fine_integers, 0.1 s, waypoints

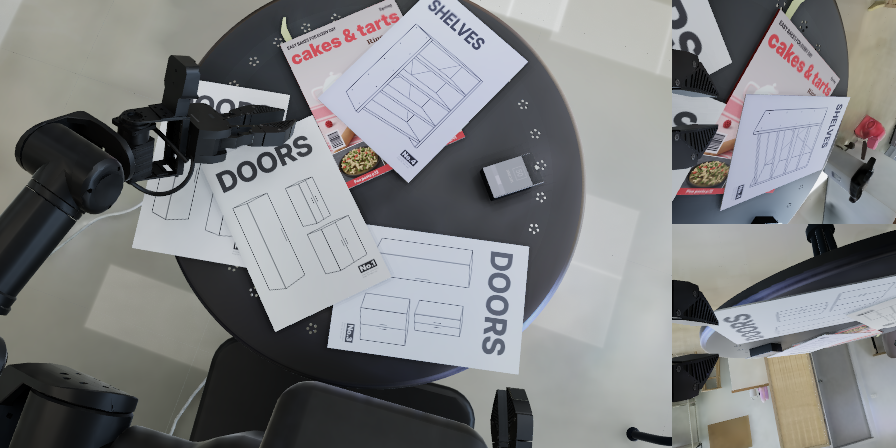R 162 -231 41, 97 18 -18, 22 -17 96, 28. L 481 212 51, 51 -63 -59, -49 -77 41, 27. Camera 154 34 1048, 19 5 -98, 26 -97 0
16181,-23085,4111,14182,13946,13727,2785,48111,21173,5124,23320,-4281,9129,2688

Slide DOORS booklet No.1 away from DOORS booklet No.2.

15666,-24102,3949,13106,13812,13649,2776,50787,18772,4793,23755,-5431,9193,2848
